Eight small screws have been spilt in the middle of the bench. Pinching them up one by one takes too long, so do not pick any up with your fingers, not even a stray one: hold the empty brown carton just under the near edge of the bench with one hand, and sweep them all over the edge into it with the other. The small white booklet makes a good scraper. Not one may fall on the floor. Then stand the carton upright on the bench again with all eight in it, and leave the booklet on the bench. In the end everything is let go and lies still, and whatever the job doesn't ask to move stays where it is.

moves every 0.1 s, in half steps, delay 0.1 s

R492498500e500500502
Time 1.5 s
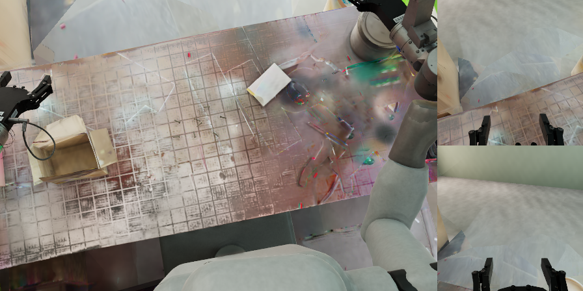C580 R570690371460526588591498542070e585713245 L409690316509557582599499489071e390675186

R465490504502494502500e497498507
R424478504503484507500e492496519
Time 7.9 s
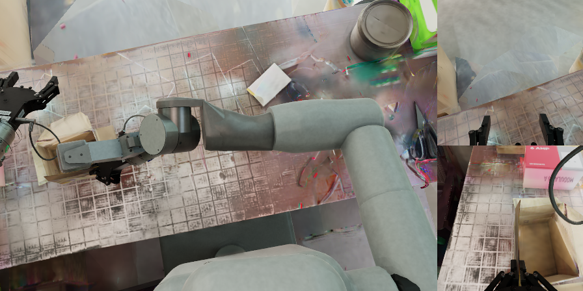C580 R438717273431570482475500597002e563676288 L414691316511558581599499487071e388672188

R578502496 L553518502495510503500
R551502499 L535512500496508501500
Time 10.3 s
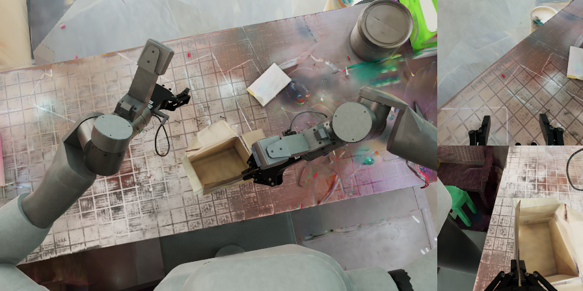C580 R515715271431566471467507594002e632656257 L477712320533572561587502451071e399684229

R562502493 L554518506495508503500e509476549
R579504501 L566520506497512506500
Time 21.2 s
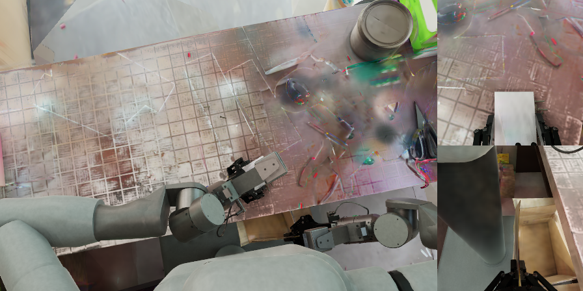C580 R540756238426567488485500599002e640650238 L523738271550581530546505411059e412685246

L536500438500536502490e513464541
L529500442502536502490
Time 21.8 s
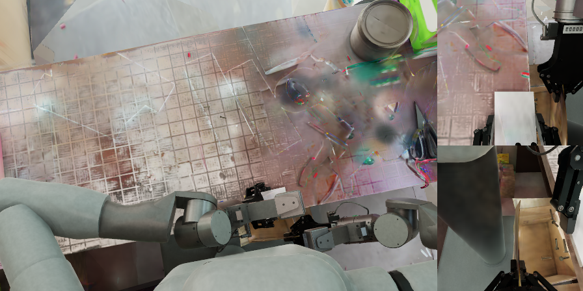C580 R540756238426567488485500599002e640650238 L530738257557581515519505402059e415678254

L505490485500508502490
L503478493
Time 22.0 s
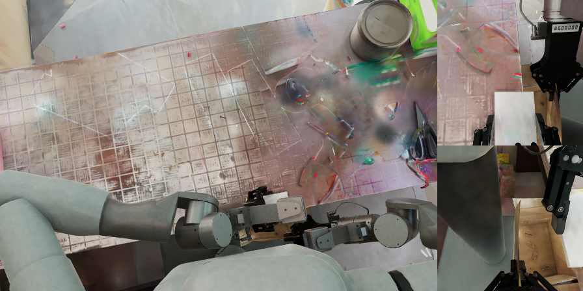C580 R540756238426567488485500599002e640650238 L531738255556582513515504401059e415676256

L487474524502496500490
L472476550502492500490
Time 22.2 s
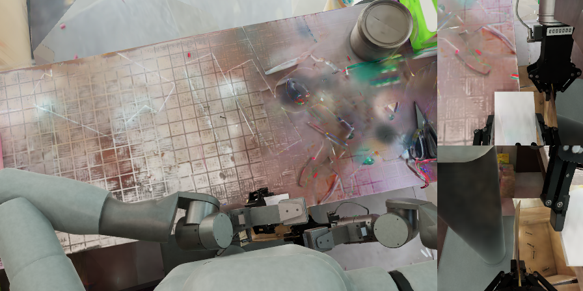C580 R540756238426567488485500599002e640650238 L530735256556581513516505401059e414674256

L463488566500490500490e464452495
L462498570500488500490e467456492
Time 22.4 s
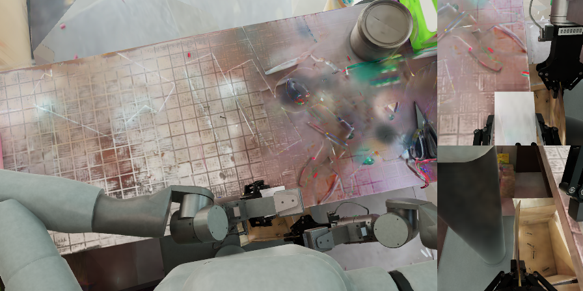C580 R540756238426567488485500599002e640650238 L527733262557581514519504402059e411671255

L458504573502488502490
L458504569502488502490
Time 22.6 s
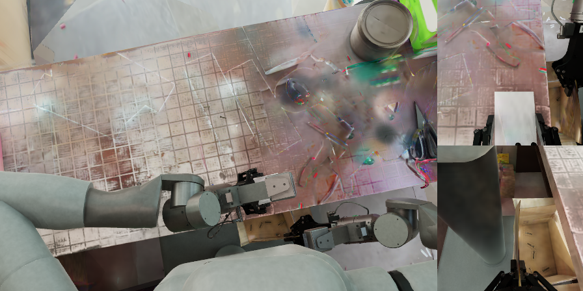C580 R540756238426567488485500599002e640650238 L523734269556581517523504403059e408667254

L458502569502488500490
L460502570500488500490
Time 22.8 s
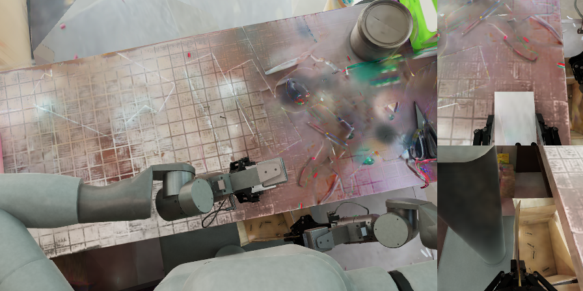C580 R540756238426567488485500599002e640650238 L519734275555581519527505404059e406665253

L473502544500492502490
L475500544502492500490
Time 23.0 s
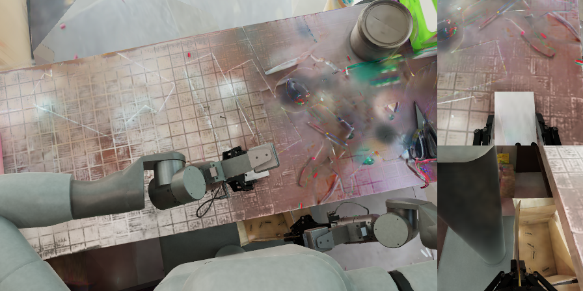C580 R540756238426567488485500599002e640650238 L516734281554582521530505405059e404663252

L470502553500490500490
L458504569500486502490
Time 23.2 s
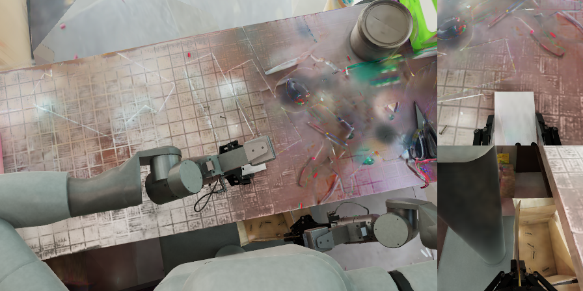C580 R540756238426567488485500599002e640650238 L514734285554581523533505406059e403662251

L475502544500492500490
L475500544500492500490e492504490
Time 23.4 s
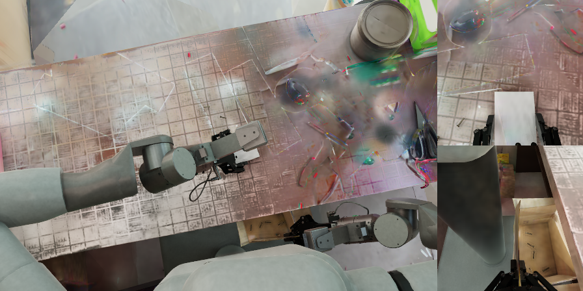C580 R540756238426567488485500599002e640650238 L511734290553581525536505407059e402662250

L468502553500490500490e492504490
L459504568500486500490
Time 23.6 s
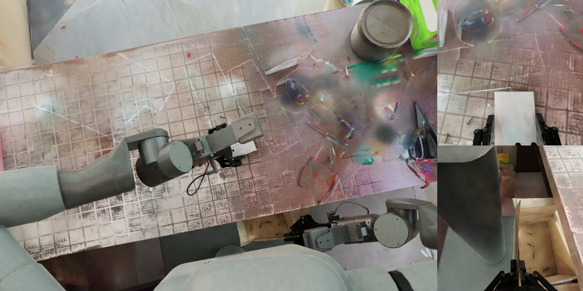C580 R540756238426567488485500599002e640650238 L508734295552581526539505408059e401662249

L476504540500492500490
L475500544502492500490
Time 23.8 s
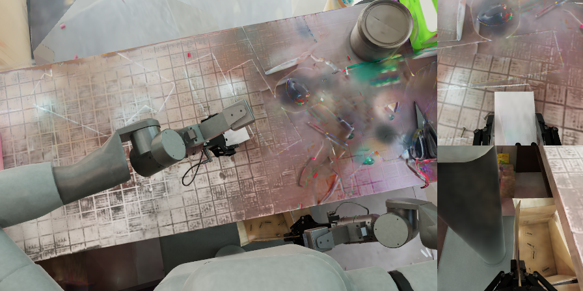C580 R540756238426567488485500599002e640650238 L505735300551581528542505409059e401661249

L470502553500492500490
L458502569500488502490
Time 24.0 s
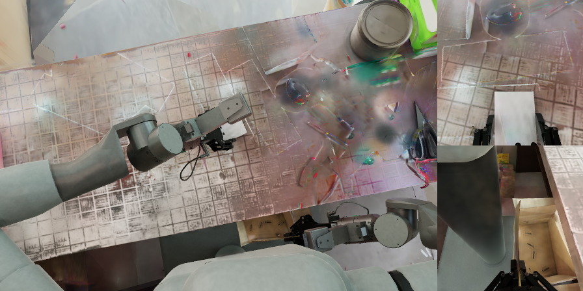C580 R540756238426567488485500599002e640650238 L503735304550581529544505410059e401661249

L473500544500492502490
L478500543500492500490
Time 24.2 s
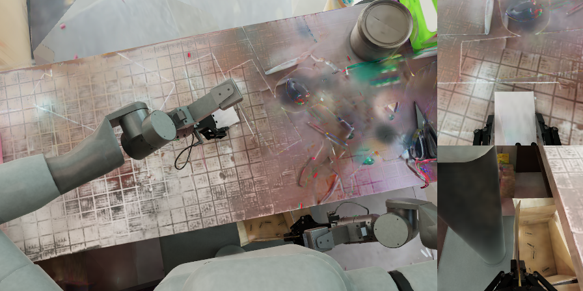C580 R540756238426567488485500599002e640650238 L499735310549582531547505412059e401660249

L474502552500492500490e502508500
L466500563500490500490e504508501
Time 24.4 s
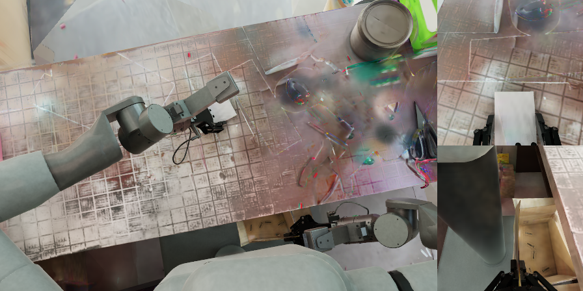C580 R540756238426567488485500599002e640650238 L496735315548582533549506413059e401660249

L478502539498492500490
L482504531500494500490
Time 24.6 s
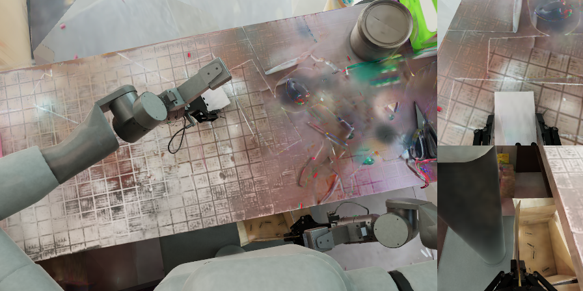C580 R540756238426567488485500599002e640650238 L493735320547582534552505415059e401661249

L484504530500494500490
L484504530
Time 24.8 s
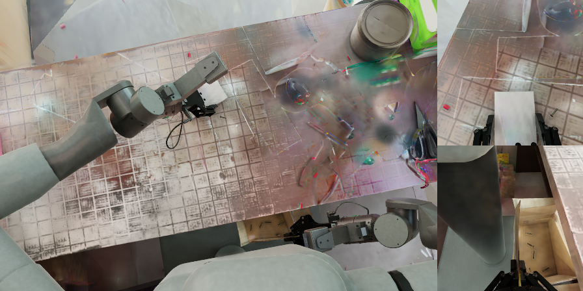C580 R540756238426567488485500599002e640650238 L492735323546582535554506416059e401661250

L489500524500496500490
L490500521
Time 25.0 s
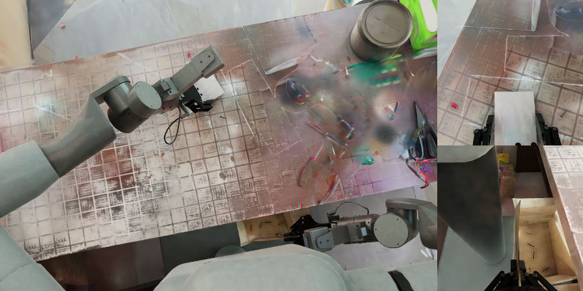C580 R540756238426567488485500599002e640650238 L490735325546582535555505417059e402661250

L493500517500498500490
L493500515500498500490
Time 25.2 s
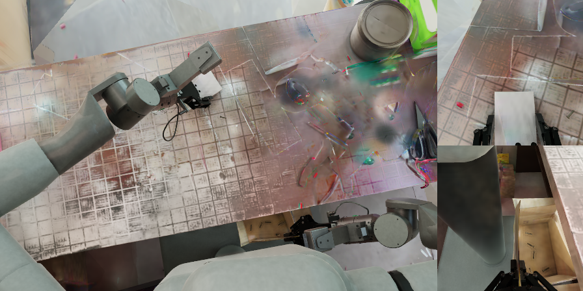C580 R540756238426567488485500599002e640650238 L489735327545582536556506417059e402661250

L495500513
L495500513500498500490
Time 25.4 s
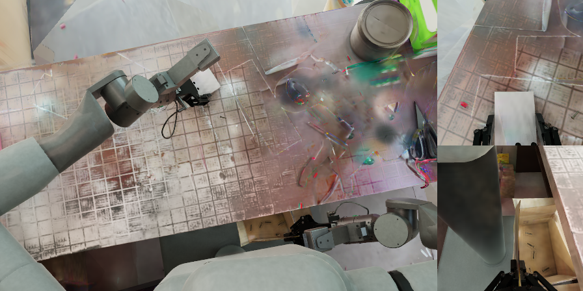C580 R540756238426567488485500599002e640650238 L489735328545582536556506418059e402660251

L495500513
L497500507
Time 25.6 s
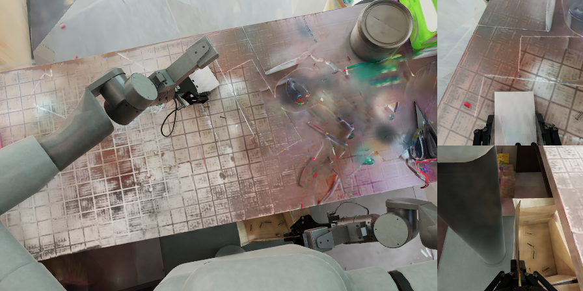C580 R540756238426567488485500599002e640650238 L488736329545582537557506418059e402660251

hold
hold
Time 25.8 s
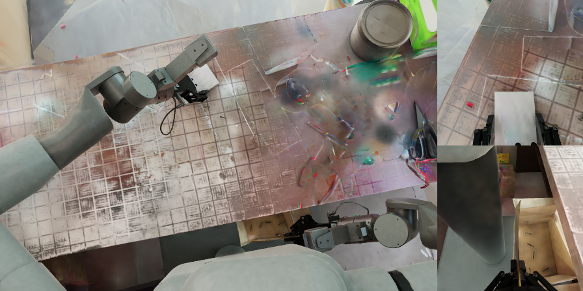C580 R540756238426567488485500599002e640650238 L488735330545582537557506418059e402660251

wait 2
L505512497
L508522491
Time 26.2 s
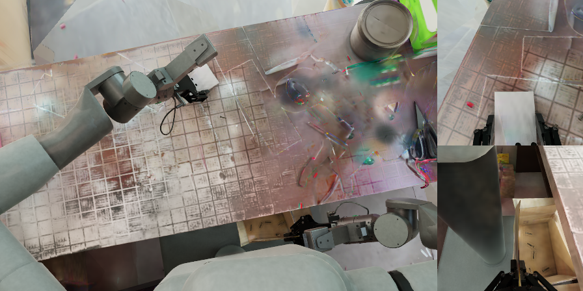C580 R540756238426567488485500599002e640650238 L488736330545581537557506418059e403661251

L517520473498498500490
L527510456
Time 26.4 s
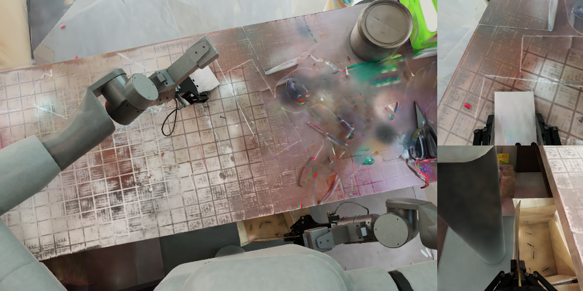C580 R540756238426567488485500599002e640650238 L489738328544582537558506419059e403662251

L539502442
L542502439
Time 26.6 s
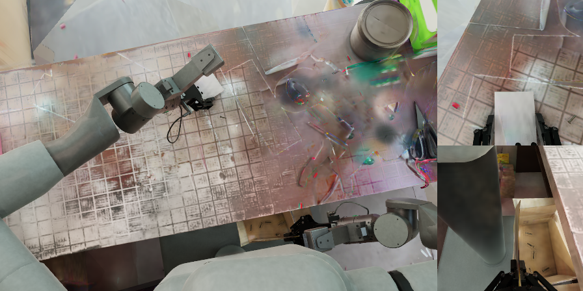C580 R540756238426567488485500599002e640650238 L493738323544582537558506419059e403663250

L545502435498504500490
L545502435
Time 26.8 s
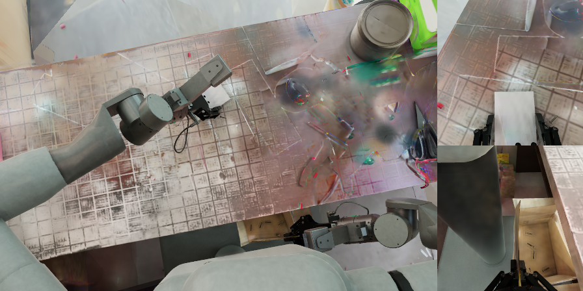C580 R540756238426567488485500599002e640650238 L497738317544582537557506418059e403665250

L547502434498506498490e506532491
L549502432498508498490e508534491
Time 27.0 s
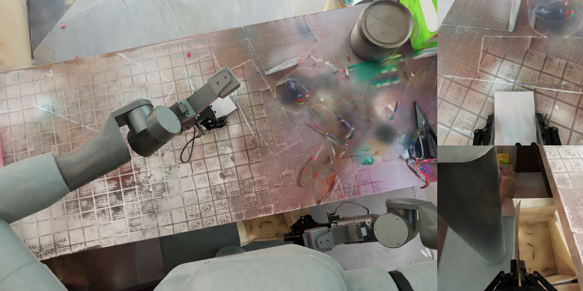C580 R540756238426567488485500599002e640650238 L501738312545582536556506417059e403668249

L545502433498508500490
L546502431498508500490
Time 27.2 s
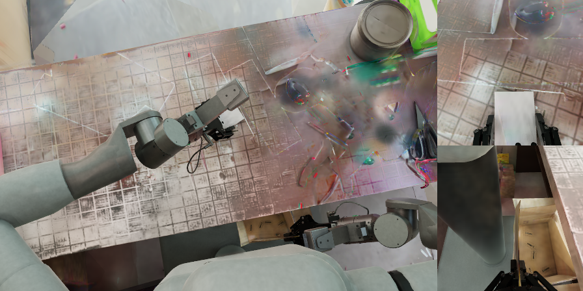C580 R540756238426567488485500599002e640650238 L505738306546582535554506416059e404670248

L546500431498508500490
L546502431498510500490
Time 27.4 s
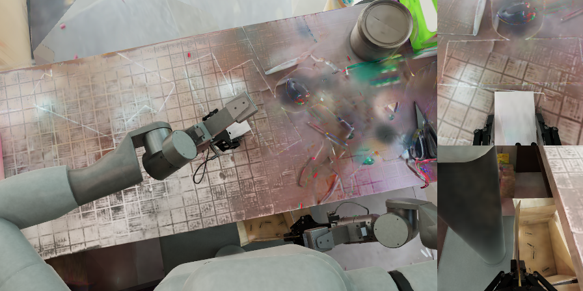C580 R540756238426567488485500599002e640650238 L509738299546582534553506415059e405672249

L544500431500512498490
L542502431498512498490
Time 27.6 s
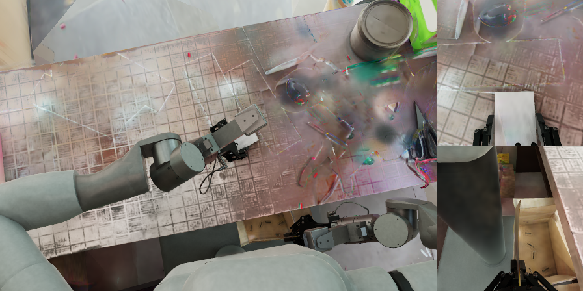C580 R540756238426567488485500599002e640650238 L513738293548581533549506413059e406674249

L540502428498514500490
L540502428498516500490
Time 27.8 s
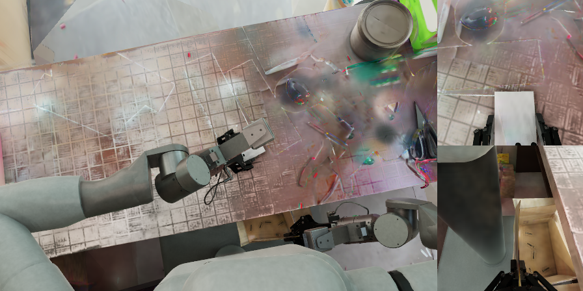C580 R540756238426567488485500599002e640650238 L517738287549581531546506411059e408676249

L538502428498516500490
L536502429500516500490
